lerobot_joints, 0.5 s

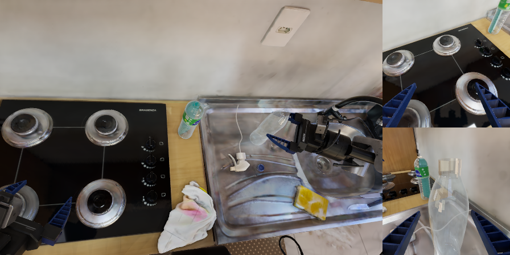R joints 122 -150 -74 -61 -42 -72 -57, 437 -244 123, 47 87 -14, 88 -47 0, 89. L joints 31 24 54 -125 -87 -76 -35, 253 406 151, 76 -32 -56, -41 -91 -3, 102. Camera 153 198 711, 42 -23 -88, -11 -97 21
{"right_j1.pos": 122.2, "right_j2.pos": -149.5, "right_j3.pos": -73.8, "right_j4.pos": -60.9, "right_j5.pos": -42.3, "right_j6.pos": -72.0, "right_j7.pos": -57.0, "right_grip.pos": 87, "left_j1.pos": 31.0, "left_j2.pos": 24.3, "left_j3.pos": 54.5, "left_j4.pos": -124.6, "left_j5.pos": -87.3, "left_j6.pos": -76.2, "left_j7.pos": -34.6, "left_grip.pos": 100}

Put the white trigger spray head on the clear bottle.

{"right_j1.pos": 123.2, "right_j2.pos": -148.0, "right_j3.pos": -73.4, "right_j4.pos": -60.0, "right_j5.pos": -41.9, "right_j6.pos": -74.8, "right_j7.pos": -56.7, "right_grip.pos": 88, "left_j1.pos": 31.0, "left_j2.pos": 24.3, "left_j3.pos": 54.5, "left_j4.pos": -124.6, "left_j5.pos": -87.3, "left_j6.pos": -76.2, "left_j7.pos": -34.6, "left_grip.pos": 100}
